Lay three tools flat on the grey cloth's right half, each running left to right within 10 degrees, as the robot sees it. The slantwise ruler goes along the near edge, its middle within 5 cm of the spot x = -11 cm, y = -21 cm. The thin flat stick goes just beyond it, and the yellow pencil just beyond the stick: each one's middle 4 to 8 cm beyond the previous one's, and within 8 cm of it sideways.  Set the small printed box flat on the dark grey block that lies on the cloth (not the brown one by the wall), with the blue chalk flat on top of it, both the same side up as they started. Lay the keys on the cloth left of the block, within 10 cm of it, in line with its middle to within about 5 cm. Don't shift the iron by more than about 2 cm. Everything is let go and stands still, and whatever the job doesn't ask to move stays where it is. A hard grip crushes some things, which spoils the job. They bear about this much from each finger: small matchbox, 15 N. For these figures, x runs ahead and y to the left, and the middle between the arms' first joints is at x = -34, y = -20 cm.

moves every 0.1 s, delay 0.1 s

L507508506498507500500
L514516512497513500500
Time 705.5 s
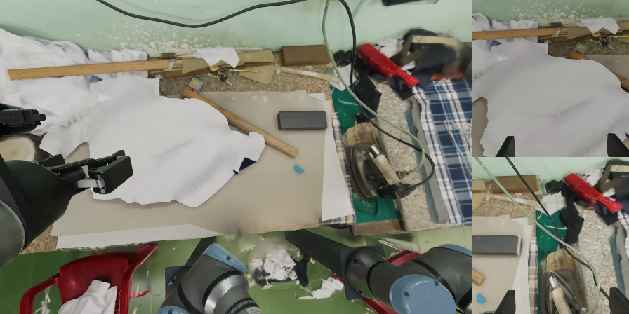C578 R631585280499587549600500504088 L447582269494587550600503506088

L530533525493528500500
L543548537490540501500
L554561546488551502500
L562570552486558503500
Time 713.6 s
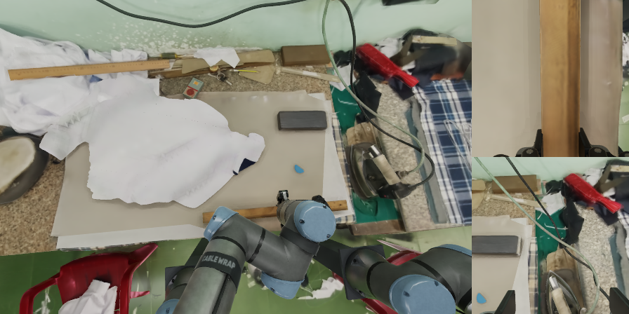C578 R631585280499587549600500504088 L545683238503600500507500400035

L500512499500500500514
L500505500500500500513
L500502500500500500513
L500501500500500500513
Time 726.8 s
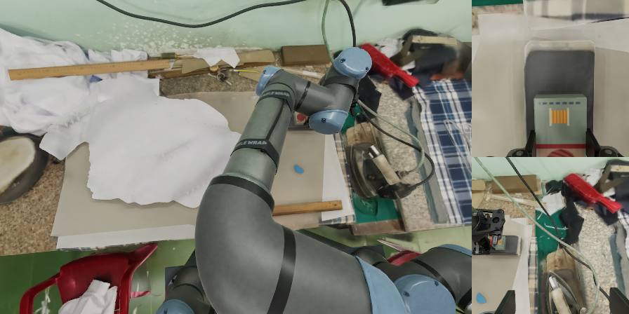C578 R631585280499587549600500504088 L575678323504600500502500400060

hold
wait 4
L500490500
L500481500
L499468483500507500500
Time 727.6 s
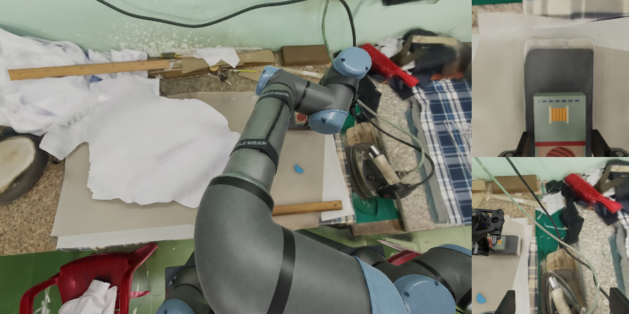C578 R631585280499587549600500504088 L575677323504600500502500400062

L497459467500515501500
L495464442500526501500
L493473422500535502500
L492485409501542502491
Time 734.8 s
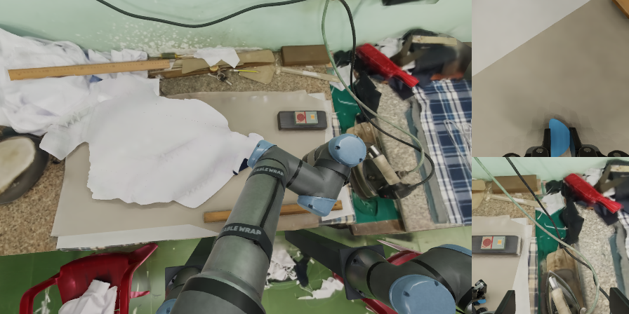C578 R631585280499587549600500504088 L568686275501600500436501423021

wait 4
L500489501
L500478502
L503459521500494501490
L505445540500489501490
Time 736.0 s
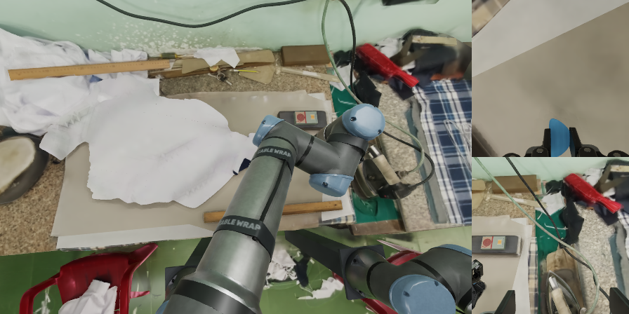C578 R631585280499587549600500504088 L570670292501600500452501412021

L512494604500454500490
L511505597500457500490
L508516572500469500490
L505523549500480500490
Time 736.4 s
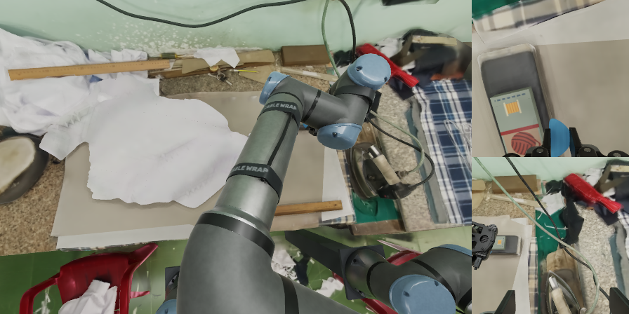C578 R631585280499587549600500504088 L574669317501600501487501401021

L502520528499489500490
L501515514499494501490
L500509507499497500514
L500505503500498500513
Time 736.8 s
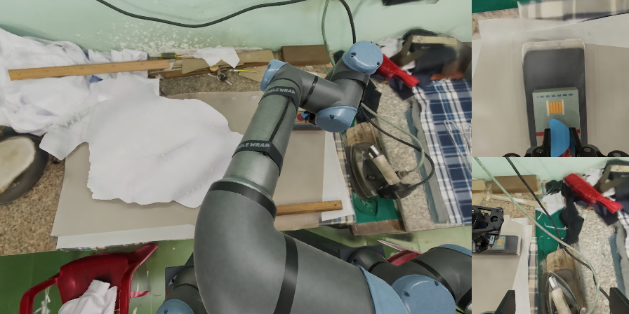C578 R631585280499587549600500504088 L575673323501600501497501400021

L500503501500499500513
L500502500500500500513
L500502500500500500507
L500502499
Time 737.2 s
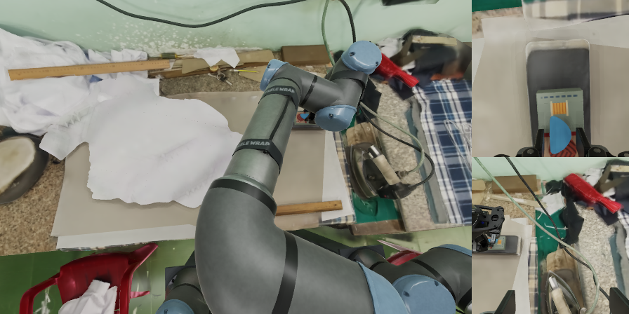C578 R631585280499587549600500504088 L575673324501600501498501400034

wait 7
L501487501
L501475502500499499500
L498473518501494485500
L495473534502488470500
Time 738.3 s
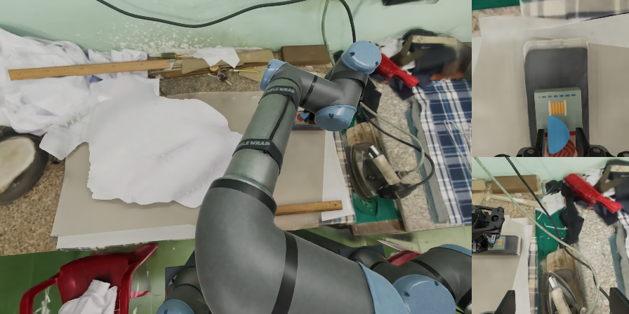C578 R631585280499587549600500504088 L575671324502600500498500400034

L485483548504483456500
L476492556506480447500
L471498564510478443509
L469502569513477441509
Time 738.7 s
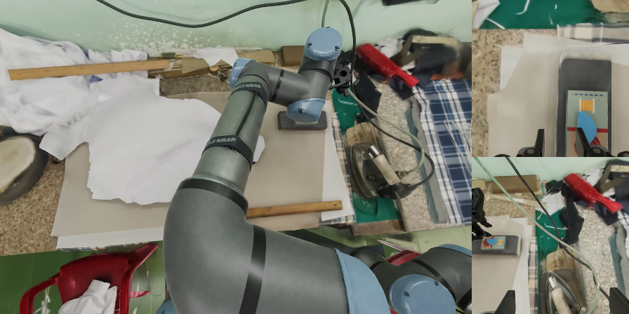C578 R631585280499587549600500504088 L572669336537593505513500401034

L484510577513480449509
L500519581512483457509
L520525579509489470500
L537530577506493481500
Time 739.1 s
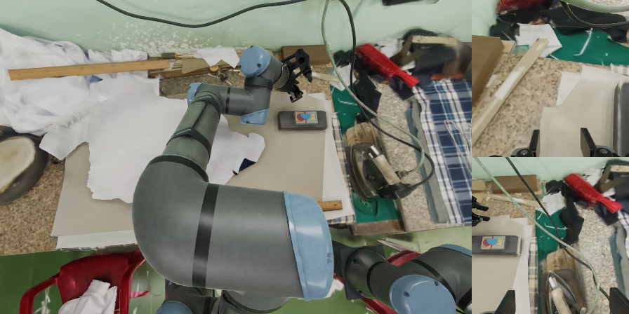C578 R631585280499587549600500504088 L570672355569568522530501405043

L547531573503497490500
L553532569501498495500
L547528556
L539523545
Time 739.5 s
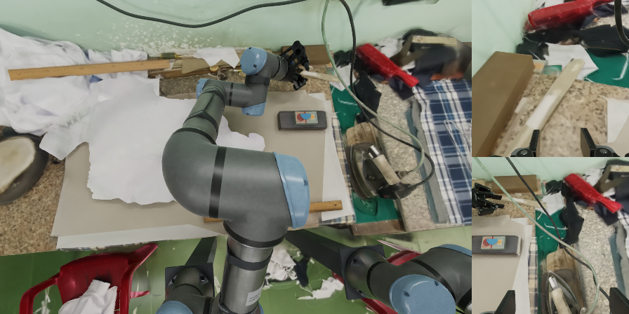C578 R631585280499587549600500504088 L581679372574562526533501406043

L526516529
L516510518
L509505509
L505503505
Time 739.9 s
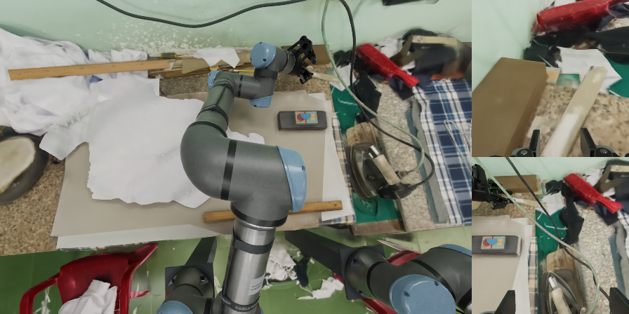C578 R631585280499587549600500504088 L587683379574561526533500406043

L503501502
L501501501
hold
hold
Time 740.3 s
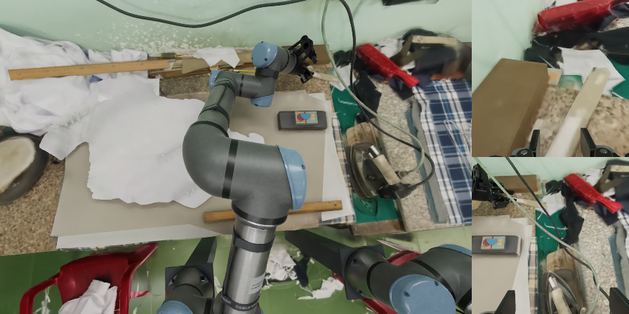C578 R631585280499587549600500504088 L588683379574561526533500406043

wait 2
L500501499
L500502499
L500503498
L499504498
L499505497
L499505497
L499504498
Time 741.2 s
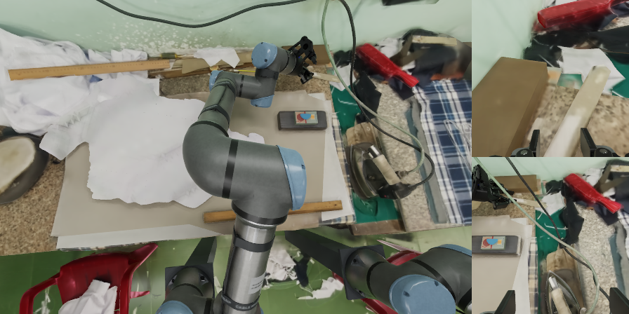C578 R631585280499587549600500504088 L588684379574561526533500406043

L500504499
L500504499
L500504499
L500504499
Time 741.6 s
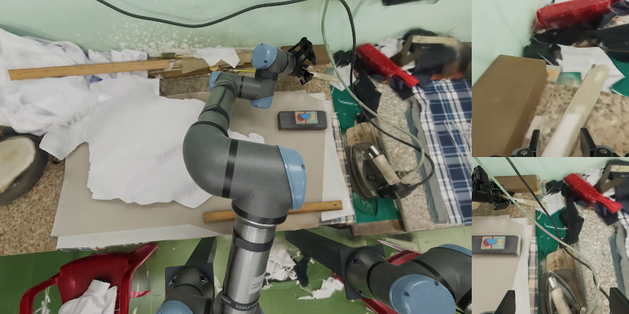C578 R631585280499587549600500504088 L588684378574561526533500406043

L500505499
L500505499
L500505500
L500504500
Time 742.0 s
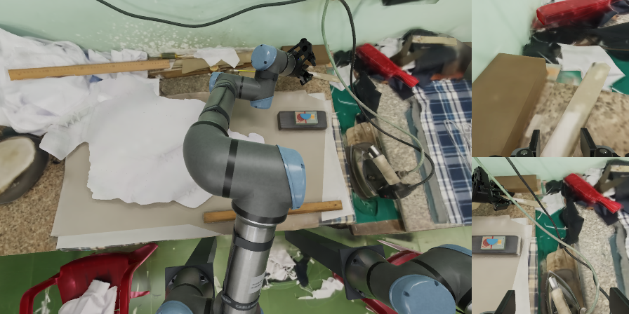C578 R631585280499587549600500504088 L588685378574561526533500406043

L500504500
L500504500
L500503500
L500503500
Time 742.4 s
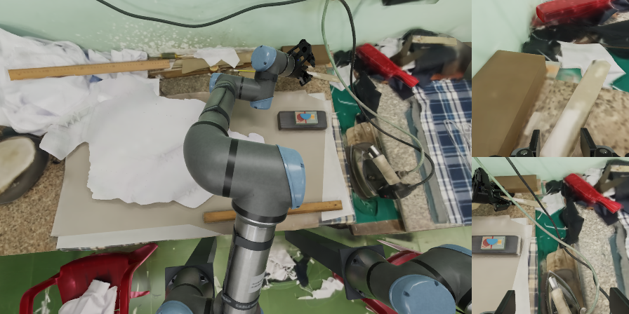C578 R631585280499587549600500504088 L588686378574562526533500406043

L500503500
L500504500
L500500500
hold
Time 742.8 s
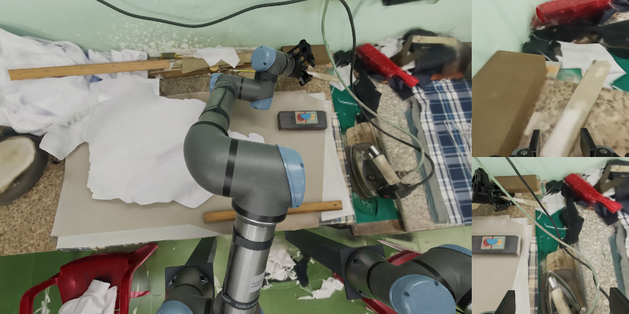C578 R631585280499587549600500504088 L588686378574561527533500406043

L500499500
hold
L500499500500500500460
L500499500500500500460
L500499500500500500460
hold
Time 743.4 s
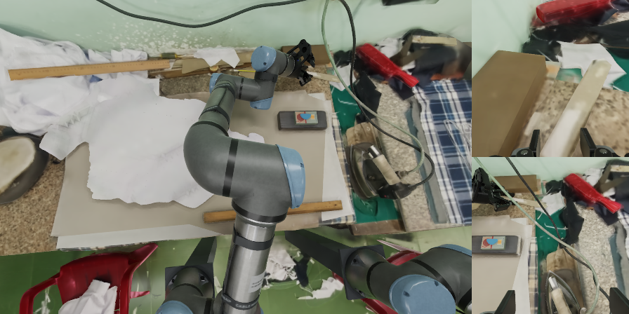C578 R631585280499587549600500504088 L588686378575561526533500406034

L499500500500500500466
L499500500500500500467
L499500500500500500467
hold
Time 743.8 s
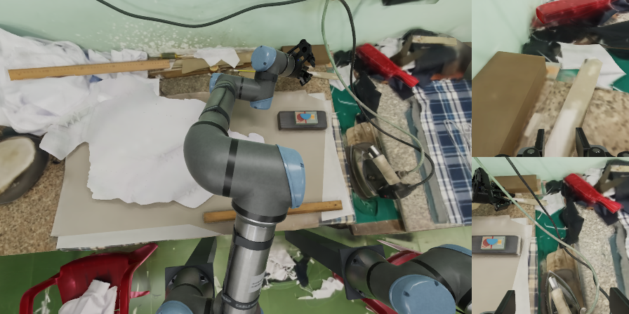C578 R631585280499587549600500504088 L588686378575561526533500406033

L499496499
L499493499
L499489499
L499486500
L499488500500500500471
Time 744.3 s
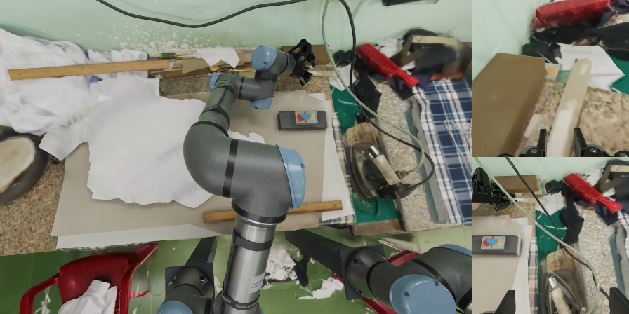C578 R631585280499587549600500504088 L588685378575561526533500406023

L500489501500500500477
L500492501500500500483
L500500500500500500489
L500500500500500500495
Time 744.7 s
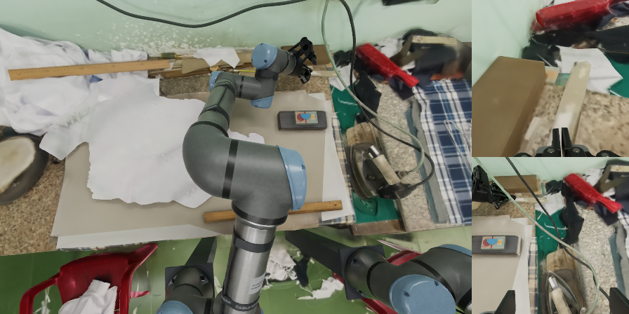C578 R631585280499587549600500504088 L588684378575561526533500406001

hold
hold
L497499499499505502514
L494499498499511505514
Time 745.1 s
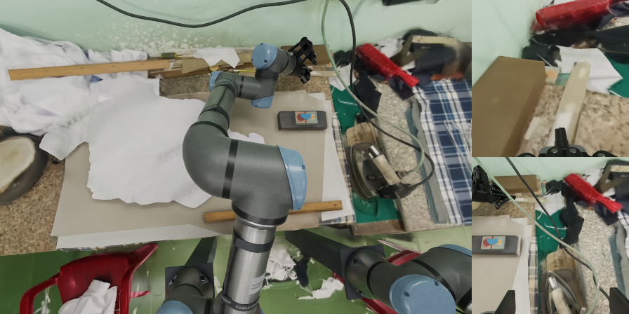C578 R631585280499587549600500504088 L588684378574562526533500406000

L489498496498520509528
L484496496497527512528
L484494496498526511530
L486492496498524510528
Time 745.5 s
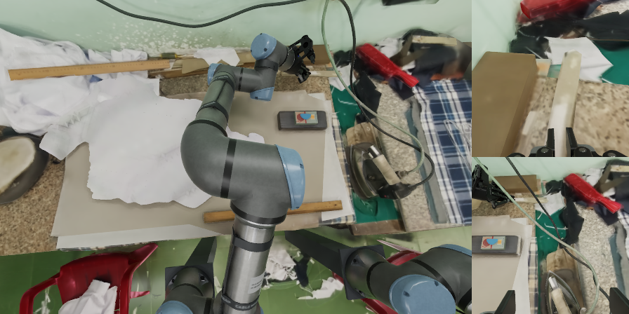C578 R631585280499587549600500504088 L585684377572568512517500401027

L490494496499517507516
L493498497499511504514
L496499499500506502500
L497499500
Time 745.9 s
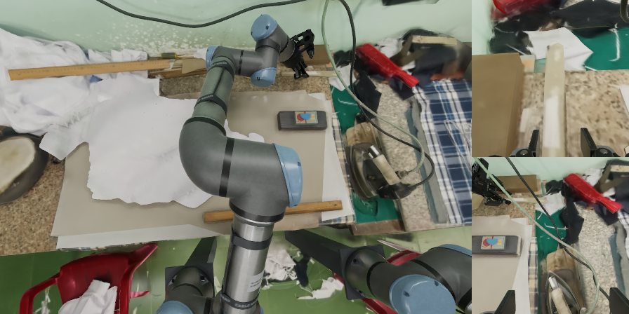C578 R631585280499587549600500504088 L583683376570572502503500400043

L498499500
hold
hold
hold
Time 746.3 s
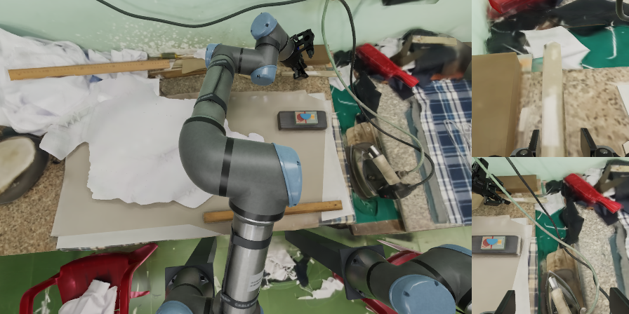C578 R631585280499587549600500504088 L583683376569572501502500400043

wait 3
L500500501
L500501502
L499502502
L499503503500499500500
L499504503
L499505503
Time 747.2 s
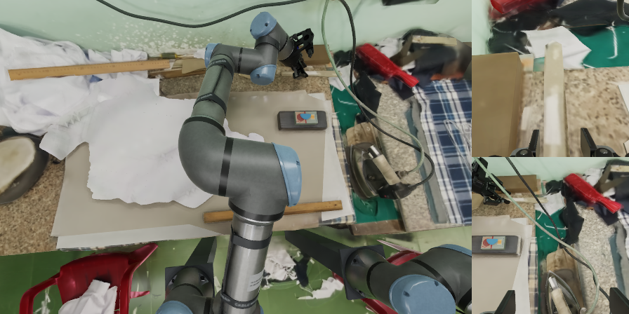C578 R631585280499587549600500504088 L583683377569572502502500400043

L499505503
L499505503500499500500
L500505502
L500505502
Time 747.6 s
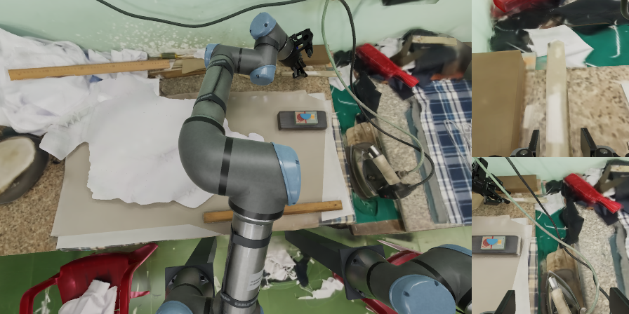C578 R631585280499587549600500504088 L582684378569572502503500400043

L500506501
L500506500
L500507500
L500507500
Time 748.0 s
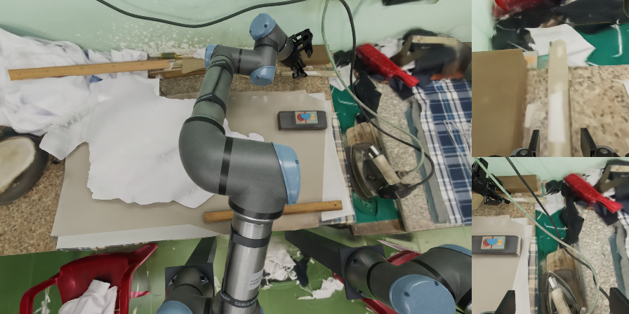C578 R631585280499587549600500504088 L582684378570572503503500400043

L500507500
L500507500
L500507500
L500506500
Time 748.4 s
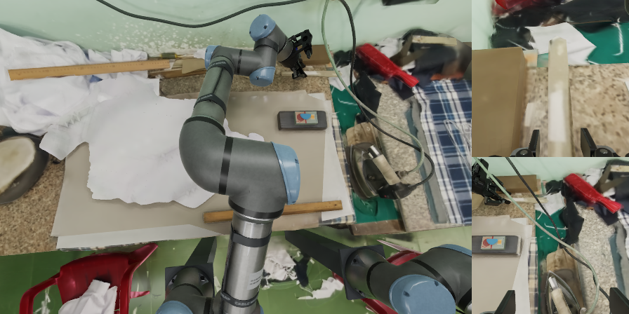C578 R631585280499587549600500504088 L582685378570572503503500400043

L500506500
L500506500
L500506500
L500506500
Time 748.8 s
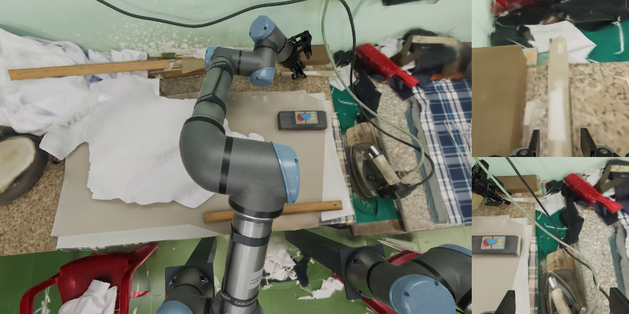C578 R631585280499587549600500504088 L582686378569572503503500400043

L500506500
L500506499
L500506499
L500505499
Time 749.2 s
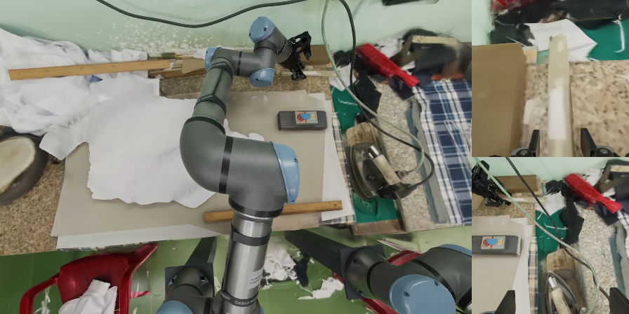C578 R631585280499587549600500504088 L582687378570572503503501400043

L500500500
hold
L500499500
L500498499
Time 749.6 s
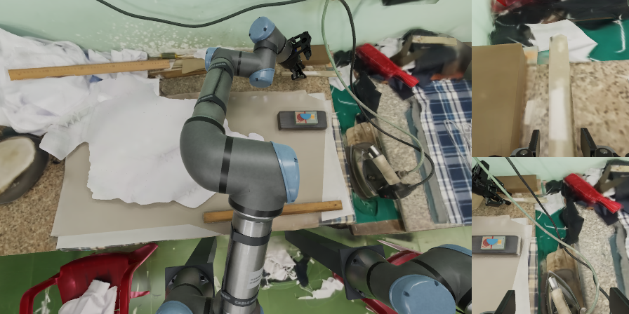C578 R631585280499587549600500504088 L582687378570572503503501400043

hold
L500498499500500500460
L500498499500500500460
L500498499500500500460
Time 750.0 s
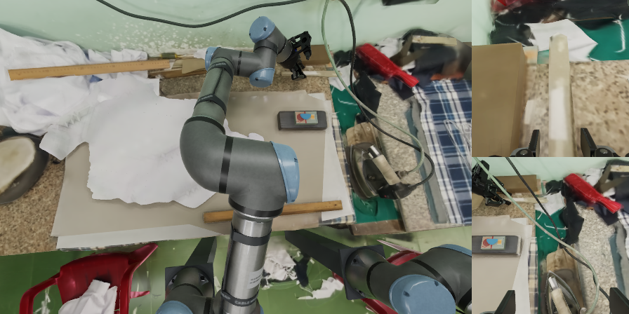C578 R631585280499587549600500504088 L582687378570572503503500400043

L500498500
L500499499500500500471
L500499499500500500473
L500499499500500500473
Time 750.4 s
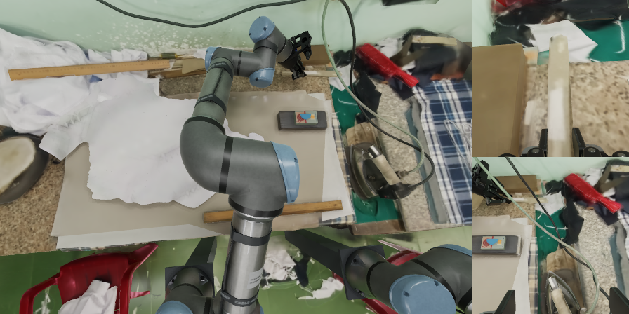C578 R631585280499587549600500504088 L582687378570572503503501400027

L500499499500500500473
L496491495
L491483491
L474477477
L457472466
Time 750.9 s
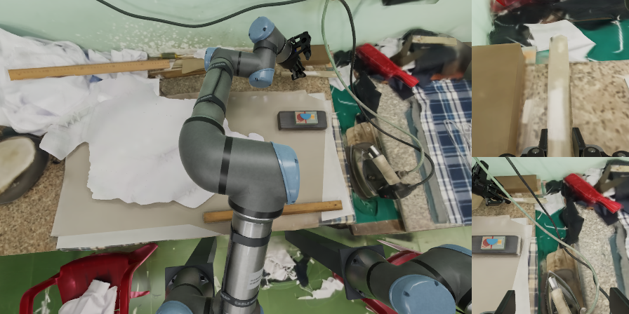C578 R631585280499587549600500504088 L581685377570572503503500400027

L444468453
L435464444
L432458436501499500490
L432452431
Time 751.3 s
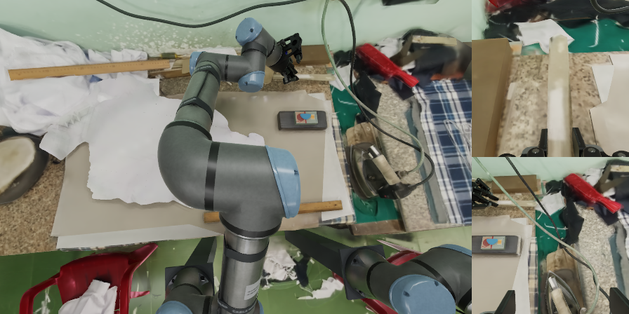C578 R631585280499587549600500504088 L567678366569572503504500400027

L435449425
L438448420
L446455411500499500490
L453462403
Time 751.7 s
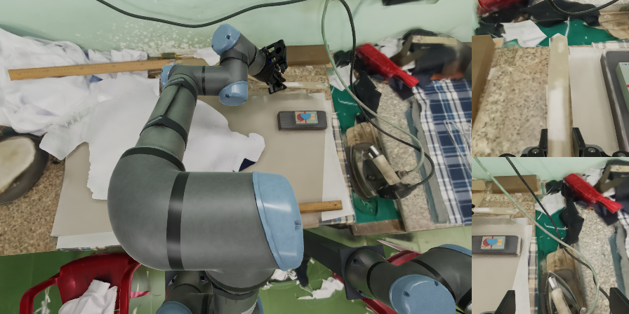C578 R631585280499587549600500504088 L551666348569572504504501400027

L464473396
L473483390
L480490387
L484495386
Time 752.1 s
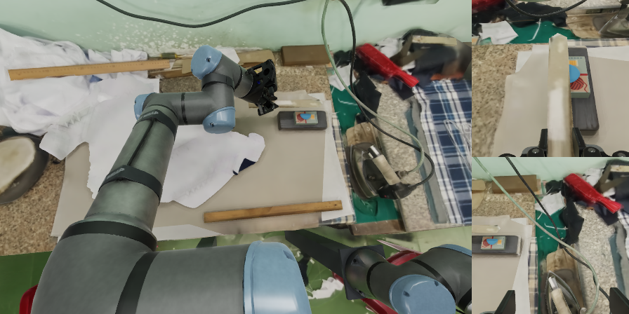C578 R631585280499587549600500504088 L541660323569572504505500400027

L486497385500499499490
L487498385
L488499384
L488500384
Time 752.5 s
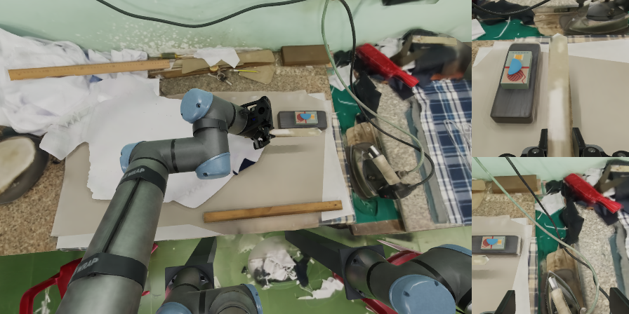C578 R631585280499587549600500504088 L537659296569572504506500400027

L488505386
L488511387
L489531401
L491549414
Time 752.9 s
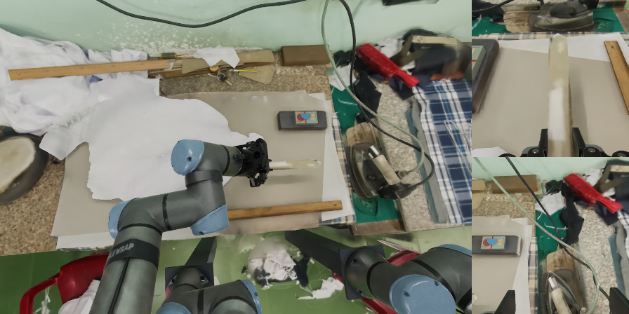C578 R631585280499587549600500504088 L533660269570572504506500400027

L493564437
L495572457
L497564473
L498553484
